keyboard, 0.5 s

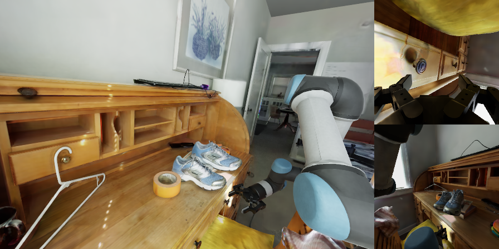R 279 504 594, -90 21 -39, 42 12 -90, 85. Camera 571, 2 24 97, 100 -10 0

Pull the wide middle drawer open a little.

> a9 f3 s9
